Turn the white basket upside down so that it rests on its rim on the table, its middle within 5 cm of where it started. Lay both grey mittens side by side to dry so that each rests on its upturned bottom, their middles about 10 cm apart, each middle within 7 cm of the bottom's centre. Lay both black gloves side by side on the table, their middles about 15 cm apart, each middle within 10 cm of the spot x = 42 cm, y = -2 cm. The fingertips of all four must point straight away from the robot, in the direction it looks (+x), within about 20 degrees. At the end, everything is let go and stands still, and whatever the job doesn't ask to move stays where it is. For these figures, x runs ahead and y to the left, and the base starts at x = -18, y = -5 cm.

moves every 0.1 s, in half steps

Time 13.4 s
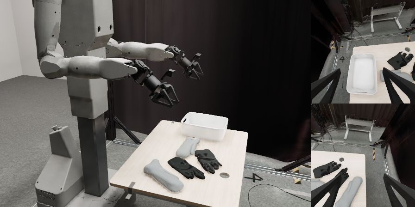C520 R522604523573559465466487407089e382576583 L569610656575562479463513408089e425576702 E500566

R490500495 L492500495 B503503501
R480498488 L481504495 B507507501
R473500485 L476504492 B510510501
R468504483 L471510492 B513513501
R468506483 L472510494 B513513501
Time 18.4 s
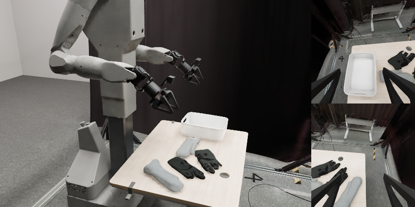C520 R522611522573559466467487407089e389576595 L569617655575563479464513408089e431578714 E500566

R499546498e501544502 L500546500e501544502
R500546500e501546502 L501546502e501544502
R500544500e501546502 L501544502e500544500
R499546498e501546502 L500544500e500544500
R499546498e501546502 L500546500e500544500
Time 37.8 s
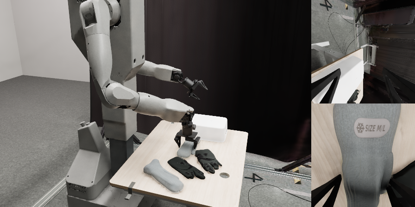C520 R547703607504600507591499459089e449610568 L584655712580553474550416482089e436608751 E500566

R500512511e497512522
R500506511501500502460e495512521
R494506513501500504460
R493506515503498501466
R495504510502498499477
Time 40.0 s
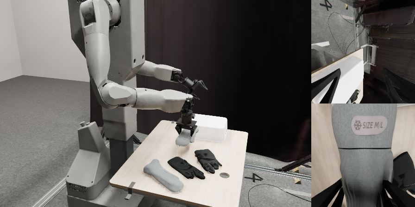C520 R546683609502600508592501460064e448608563 L584655712580553474550416482089e436608751 E500566

R524412508499488496490
R528434543497468499490
R550442554495454498490
R571446566494446494490e592486524
R577450578495442493490e598484537
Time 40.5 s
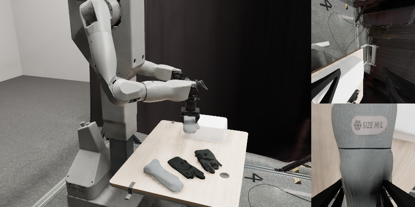C520 R552671622499600505600501495064e460604564 L584655711580553474550416482089e436608751 E500566

R571466591496440495490
R565476591495438498490
R571482585494440494490
R573484584493440492490
R571486585495442493490
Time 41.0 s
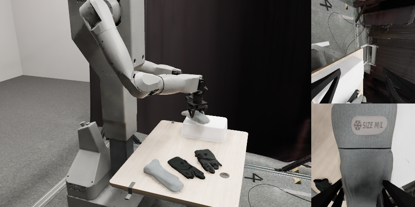C520 R564669644498600499587502549064e482599577 L584655711580553474550416482089e436608751 E500566

R569486590497440492490
R569486590497440491490e581462564
R568486588497440491490e578458567
R569488584497444492490
R565492580497448492490
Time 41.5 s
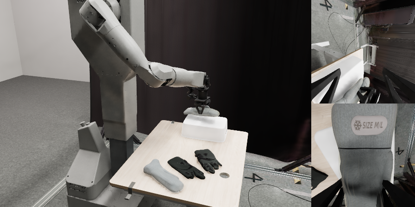C520 R577671666504600497550500587064e497592593 L584655711580554474550416482089e436608751 E500566

R552510560497462492490
R535526543498476494490
R521534516499488496490
R509538497
R507526491
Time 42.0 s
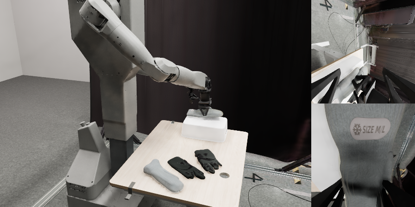C520 R582678673508600497535500594064e502589605 L584655712580554474550416482089e436608751 E500566

R504514494
R504504501
R505498502
R505496502
R504496501
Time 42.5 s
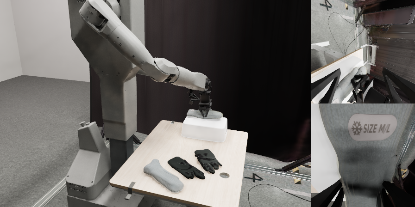C520 R583679673508600496535500594064e502589606 L584655712580554474550416482089e436608751 E500566

R506498500
R506498498
R504496501
R504498499
R503500497
hold
R502502499500500500527
R500502500500500500527
R500502500500500500522
hold
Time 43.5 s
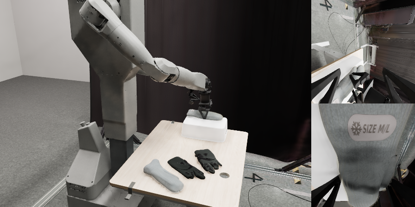C520 R583679673508600497535500594089e502589605 L584655712580554474550416482089e436608751 E500566

hold
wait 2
R500488500
R500474500
R497450492
R498434482501504502500
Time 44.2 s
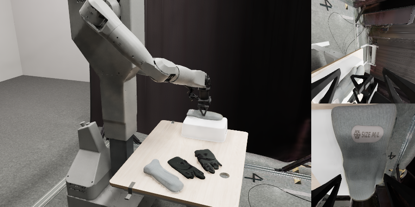C520 R581672674507600497534500594089e502589601 L584655711580554474550416482089e436608751 E500566

R484450444503506503500
R469472415503508503500
R451500384500512506500
R460516406498510507500
R455520410501510508500
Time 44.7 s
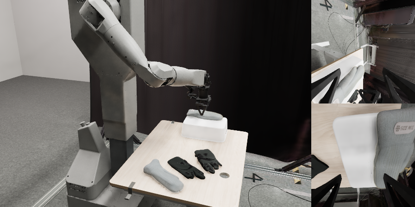C520 R575666654504600498541500591089e496590581 L584655711580554474550416482089e436608751 E500566

R466508448502506506500
R457504435504506505500
R469506443501506504500
R456508420502510506500
R467510433501508504500
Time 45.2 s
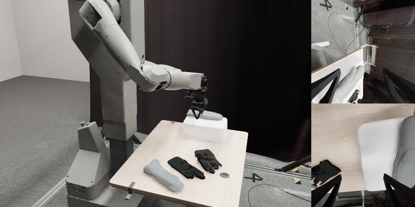C520 R566666641501600500545499589089e488590568 L584655712580554474550416482089e436608751 E500566

R456508420502508506500
R467508440502506506500
R458506426502508506500
R468506441501506504500
R456506425502508506500
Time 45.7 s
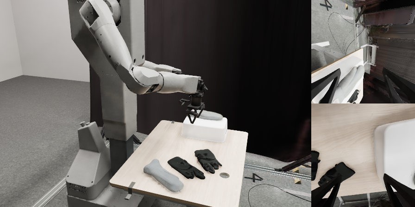C520 R558667625498600502549499587089e479589554 L584655712580554474550416482089e436608751 E500566

R468508441502508506500
R457506422503508508500
R469506443501506504500
R456508420502508506500
R443514397505510507500
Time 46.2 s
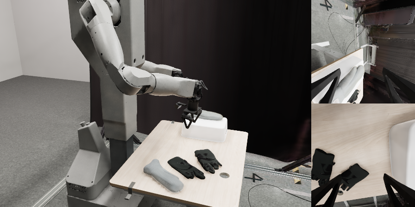C520 R549667610494600505554499584089e468586543 L584655712580554474550416482089e436608751 E500566

R429522375505512509500
R425534359503516509500
R425538363503514509500e409480444
R426536374503512509500e415480452
R426540378505514509500
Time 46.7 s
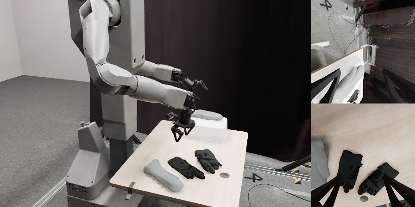C520 R536672581490599510562499578089e450581529 L584655712580554474550416482089e436608751 E500566

R426540378505514509500
R426538372503514509500
R429534368503514508500
R431532374505512507500
R430534379505512509500
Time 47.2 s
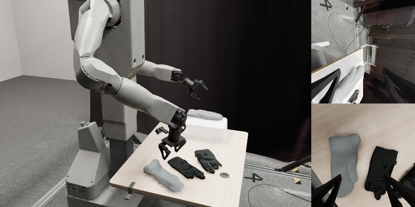C520 R518682549485597517570498571089e435573521 L584655712580554474550416482089e436608751 E500566

R444542403503512508500
R459546428502510506500
R477540466
R492532495
R502520510
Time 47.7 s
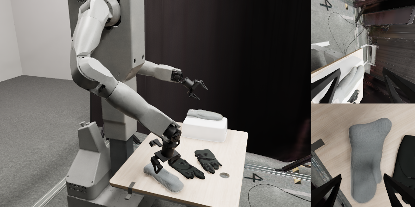C520 R511690535483597519574500567089e432573520 L584655712580554474550416482089e436608751 E500566

R502510512
R498506505
R497504503
R497504503
R496504501
R498504501
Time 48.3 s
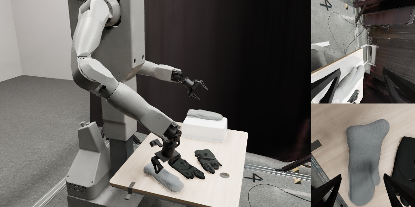C520 R511690536483597520574500567089e433573521 L584655712580554474550416482089e436608751 E500566

hold
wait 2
R499510503
R498518505
R498532507
R499542509
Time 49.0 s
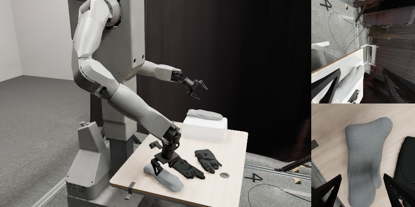C520 R510694536483597520574499567089e433575522 L584655712580554474550416482089e436608751 E500566

R501544508
R501542508
R501534504
R501528504
R503518503
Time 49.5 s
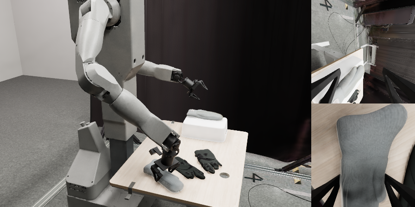C520 R510702537483597520574499567089e436579525 L584655712580554474550416482089e436608751 E500566

R501514502e513500500
R503508501500502500462e511494496
R504502499498502501462
R511500502501504496476
R508502504501502497477
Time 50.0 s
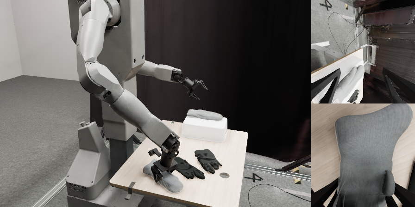C520 R509704537481596519574501567076e438579525 L584655711580554474550416482089e436608751 E500566

R507502502501502497477
R510502503
R506502504
R506502504
R506502504
R505502502
R505502502
R505502502
R505502502
R506502504
R506502504
R505502502
R503488503
R503476503
R505450507500498500490
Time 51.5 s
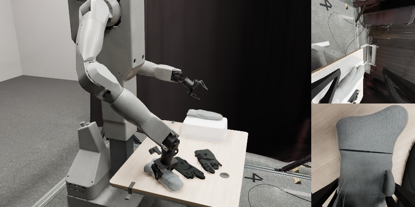C520 R509701540483596521574499567076e437578524 L584655711580554473550416482089e436608751 E500566

R505432502
R525432527498492501490
R543442554498488501490
R561458593500484500490
R574466620502480499490
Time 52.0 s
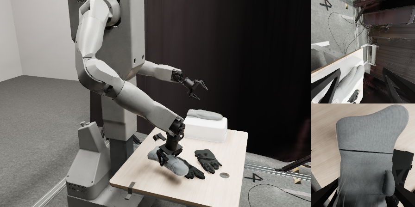C520 R517688551480596517569501572076e439575523 L584655711580554473550416481089e436608751 E500566

R577468627502480499490
R575468624501480497490
R572468616501480497490
R571468612500480500490
R572468614500482500490
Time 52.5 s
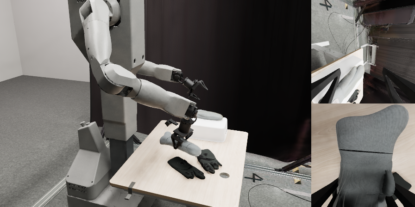C520 R533681581478596515557500582076e456582532 L584655711580554473550416481089e436608751 E500566

R575466617501482497490
R573468618500480500490
R571468612500480500490
R574470615499482498490
R572472616499482498490
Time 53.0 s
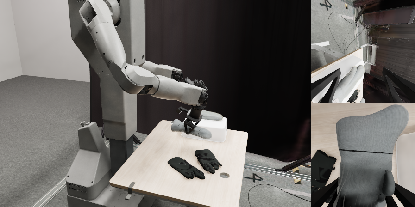C520 R550674609477597512544499590076e475586548 L584655711580554473550416481089e436608751 E500566

R572484621500486500490
R572492621500490500490
R572500621500492500490
R574502626498492501490e580506624
R569508619498492501490e575502628
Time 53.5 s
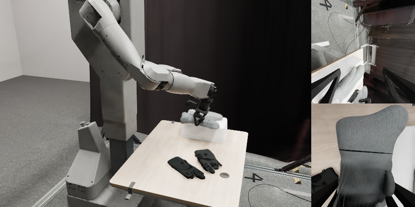C520 R565673635476596511539499592076e492589570 L584655711580554473550416481089e436608751 E500566

R566514616498492501490e568496633
R551522586498494501490e550496607
R534528558e534498581
R515522524
R503514497
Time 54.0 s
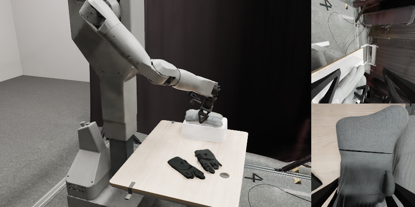C520 R573678652476596511536498593076e501588589 L584655711580554473550416482089e436608751 E500566

R502510482
R500506483
R498502490
R500502489
R499502492
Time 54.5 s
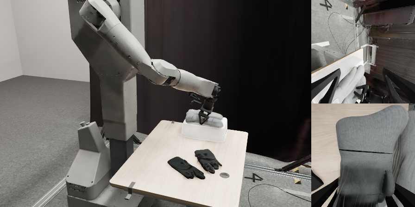C520 R573679650476596510536499593076e501588590 L584655711580554474550416482089e436608751 E500566

R500502494
R500502494
R500504494
R501502496
hold
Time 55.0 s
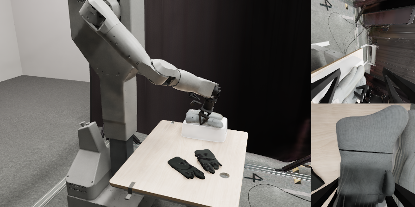C520 R573679649475596510536500593076e501588589 L584655711580554474550416482089e436608751 E500566

hold
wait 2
R501502502502500499515
R501502502500500500515
R500502500500500500513
hold
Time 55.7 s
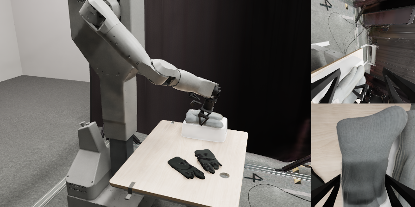C520 R573679649475596509536500593089e501588589 L584655711580554474550416482089e436608751 E500566

hold
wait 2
R500490500
R500476500
R502454493
R503438484499504498500
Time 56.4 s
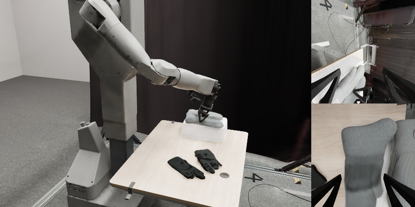C520 R572672649475596510535500593089e500587585 L584655711580554474550416482089e436608751 E500566

R504452452499518496500
R503474420499530496500
R497500380497540499477
R492514356496548499477
R487524354496552499489
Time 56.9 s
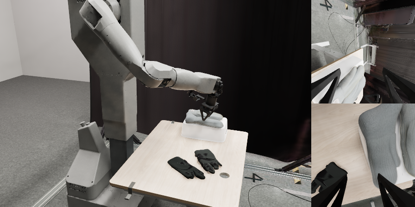C520 R575666627483597515563499578065e493586567 L584655712580554474550416482089e436608751 E500566

R484526363496550499500
R484536374497548499500
R488546379497546499500
R487558381498544501500
R487566381496544501500
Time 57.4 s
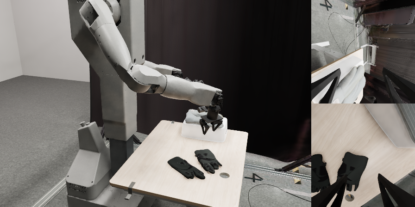C520 R574674596493598518589498546066e481587554 L584655712580554474550416482089e436608751 E500566

R487568388496544501500
R486568392496542501500
R487568424499530503500
R489568451499520503500
R493552486501508502500
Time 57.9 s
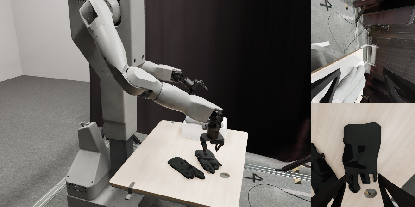C520 R573689573497599516598500519066e476590552 L584655712580554474550416482089e436608751 E500566

R496536512
R501518521
R500510513
R498506505
R497506503
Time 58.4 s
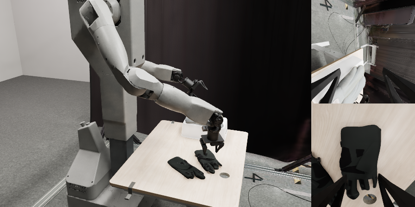C520 R573691576497598518598499519066e477591555 L584655712580554474550416482089e436608751 E500566

R497506503
R497506503
R496506501
R498506501
R498504501
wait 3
R498510501
R496518499
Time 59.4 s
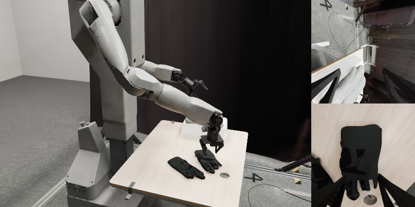C520 R573692575497598518598499519066e477591555 L584655712580554474550416482089e436608751 E500566

R492528501500502500500
R493534505
R496536506
R498534507
R501526508
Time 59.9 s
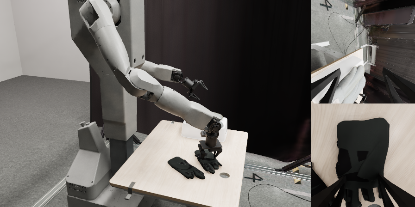C520 R572700575498598518598499518066e478593559 L584655712580554474550416482089e436608751 E500566

R502520506
R498512511500492500500
R494508519500486500500
R485508535500474500500
R478508551500464500500
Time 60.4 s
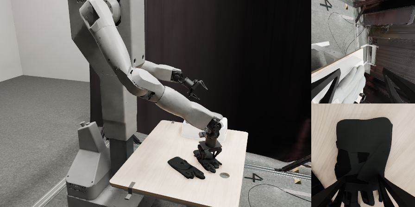C520 R571701578495599516595499531066e480593560 L584655712580554474550416482089e436608751 E500566

R471508560500458500500
R469508560501458502500
R471504555501458502500
R474502552500456500500
R472502553502456499500
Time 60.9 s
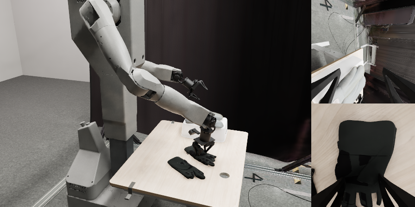C520 R564702592489599512576500565066e479593560 L584655712580554474550416482089e436608751 E500566

R474502556502456499500
R474504556502456499500
R476502556500456500500
R476502562503458501500
R476502564503456501500
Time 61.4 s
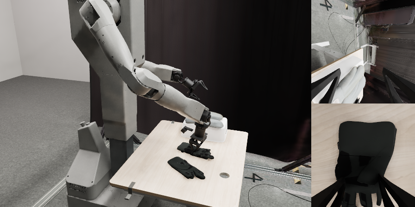C520 R557702603485599507546501589066e481592561 L584655712580554474550416482089e436608751 E500566

R476502562502458499500
R476502562502460499500
R481504547503470501500
R489502534503480501500
R495502517502490499500
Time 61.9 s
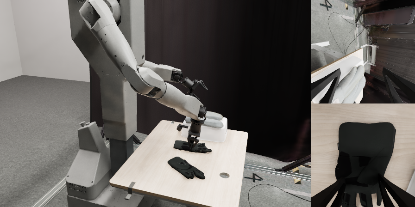C520 R553702614484599503521500598066e483592563 L584655712580554474550416482089e436608751 E500566

R496502508
R498504505
R499504503
R499504503
R497502503
R497502503
R498504501
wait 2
R498490501
R500478500
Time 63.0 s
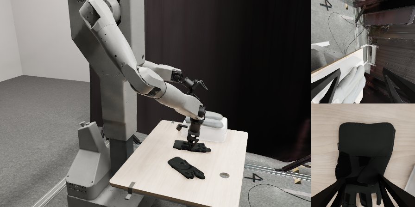C520 R552701616484599504519499598066e482592562 L584655712580554474550416482089e436608751 E500566

R501452496500502500500
R506434481497504499500
R505436449497516499500
R503448420497528497500
R489472383496538499486
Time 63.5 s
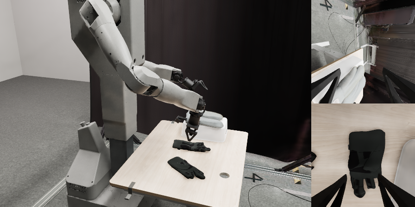C520 R550688610484598508531497595062e477588551 L584655712580554474550416482089e436608751 E500566

R477488360494544502486
R470496353494548502494
R465498362496548501500
R465496368496546501500
R467494369498546501500
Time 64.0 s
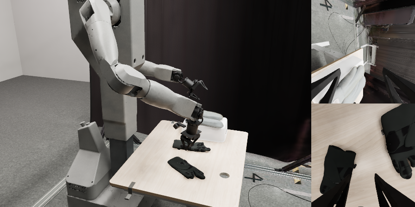C520 R544686578487598512566499575052e462583535 L584655712580554474550416482089e436609751 E500566

R472498376498544501500
R471502379496542501500
R477518415499530503500
R484532444499520503500
R494532479498510501500
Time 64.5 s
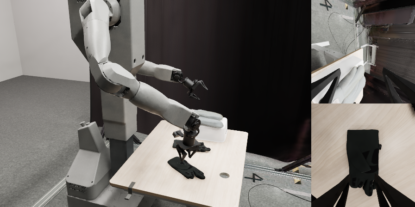C520 R539690556491599514584500554052e453580529 L584655711580554474550416482089e436609751 E500566

R500528500
R506514506
R506504504
R505498496
R504498494
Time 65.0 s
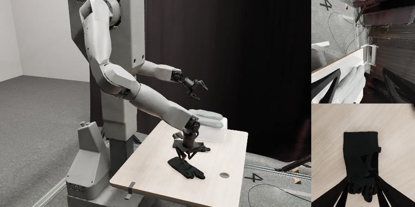C520 R539692558491598515585499553052e453582531 L584655711580554474550416482089e436609751 E500566

R502500495
R501500496
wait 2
R502508495
R504516494500498500500
R503528497
R506534504
R504536511
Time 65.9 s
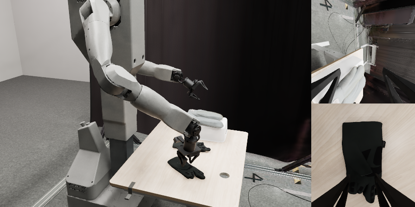C520 R540696554491599514585500553052e455583532 L584655711580554474550416482089e436609751 E500566

R498538511
R495532510
R496526508
R499514515502492499500
R499508522502484499500
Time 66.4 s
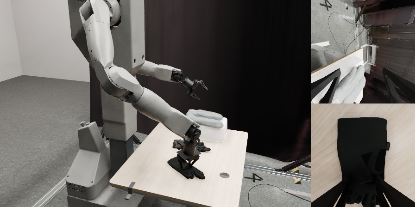C520 R540701555491599514583500556052e457585535 L584655711580554474550416482089e436609751 E500566

R499506539502472499500
R500506553502462499500
R503506567502456499500
R507506576504454501500
R505506579506452500500
